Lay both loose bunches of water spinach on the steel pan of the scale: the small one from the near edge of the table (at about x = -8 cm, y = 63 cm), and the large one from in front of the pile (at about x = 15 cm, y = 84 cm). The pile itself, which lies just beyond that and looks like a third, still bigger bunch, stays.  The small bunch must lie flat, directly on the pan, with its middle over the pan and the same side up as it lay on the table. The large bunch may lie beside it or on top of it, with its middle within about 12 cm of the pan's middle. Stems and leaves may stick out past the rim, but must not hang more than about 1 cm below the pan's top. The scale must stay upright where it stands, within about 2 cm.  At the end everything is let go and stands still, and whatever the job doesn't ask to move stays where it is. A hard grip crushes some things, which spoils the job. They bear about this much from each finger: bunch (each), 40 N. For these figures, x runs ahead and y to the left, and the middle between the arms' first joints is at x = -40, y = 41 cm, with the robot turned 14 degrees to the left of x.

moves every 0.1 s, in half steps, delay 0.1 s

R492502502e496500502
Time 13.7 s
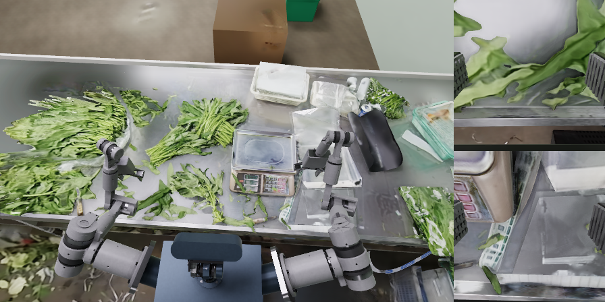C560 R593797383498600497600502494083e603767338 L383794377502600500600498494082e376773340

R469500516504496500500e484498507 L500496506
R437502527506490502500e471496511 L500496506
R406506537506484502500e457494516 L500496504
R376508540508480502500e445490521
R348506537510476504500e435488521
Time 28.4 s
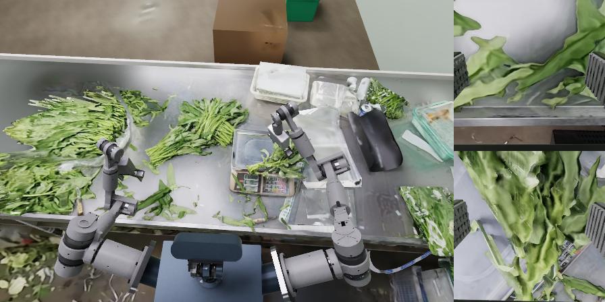C560 R568777408522596514555499417080e599737357 L383794377502600500600498494082e376773340

R696512452493504512500e663532440
R703496440498502506500e665518426
R671488440500500498500e635504429
R612484459e586494452
R547492484e535496480
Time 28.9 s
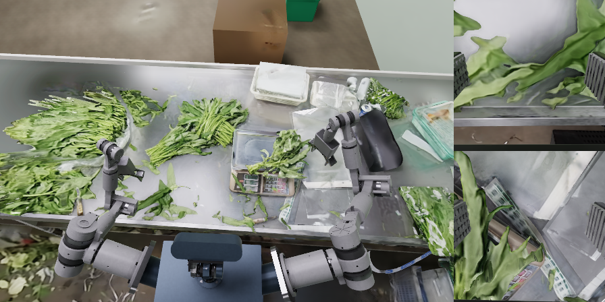C560 R611776395517598511555500416080e629742345 L383794377502600500600498494082e376773340

R510500496
hold
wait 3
L502502506500502500500e498500500
L511506519502510496500e496498500
L524510537506520492500e494498502
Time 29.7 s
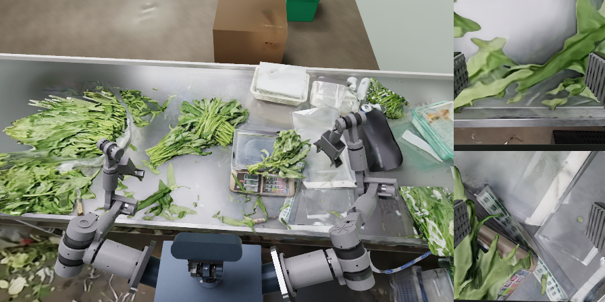C560 R612776395517598511555500416080e633741343 L384794378502600501600498492082e376773340

L532514550508528490500e490496502
L541518564509534488500e486494505
L548522574511538485500e484492505
L552524580515542483500e482492505
L556524585519542481500e480492505
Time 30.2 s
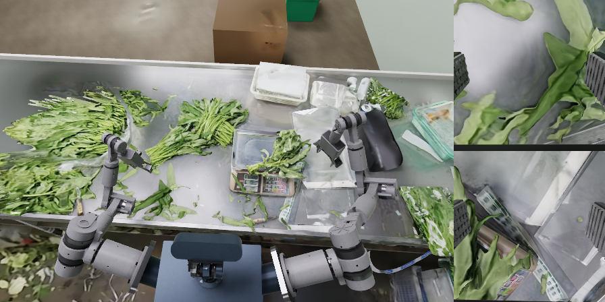C560 R612776395517598511555500416080e633741343 L395799395517598508591488461082e373772341

L556524587521540481500e478490505
L548522584521538481500e480490505
L544520586525534481500e480490505
L536518584527528483500e480490503
L528514579525524487500e480490505
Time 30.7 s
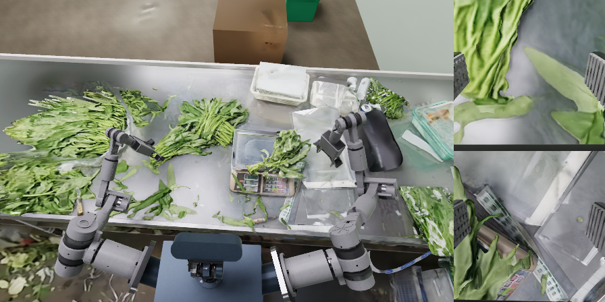C560 R612776395517598511555500416080e633741343 L411805422542588521565487425082e367769342

L518512573523518489500e482490505
L509508564524514491500e486492503
L503508554520510493500e488494501
L498508536512506497500e492494502
L499502522508504498500e494496502
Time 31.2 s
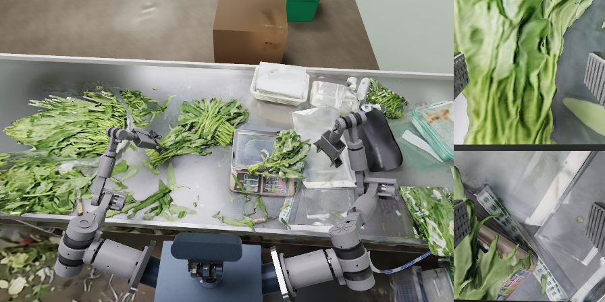C560 R612776395517598511555500416080e633741343 L413807436551580531555497417082e364768343

L500500508e498500500
hold
hold
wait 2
L506510506
L510518510
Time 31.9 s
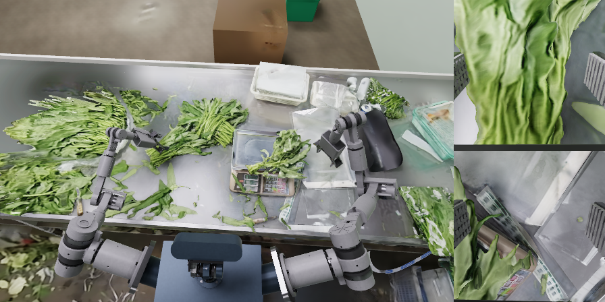C560 R612776395517598511555500416080e633741343 L413808439552579532554498416082e364767343

L515520511
L512514509
L512514509
L513518511
L515522511
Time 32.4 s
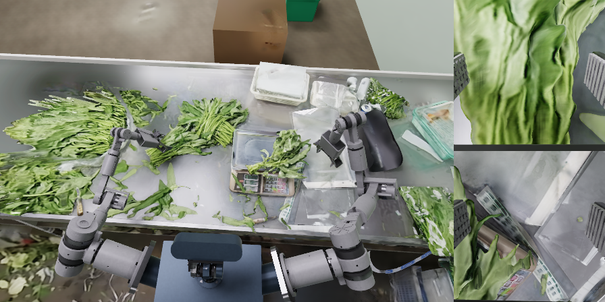C560 R612776395517598511555500416080e633741343 L416812441552579532554498416082e366767344

L517522511
L517520511
L512514509500498500500
L512516507500498500495
L514520509500500500495
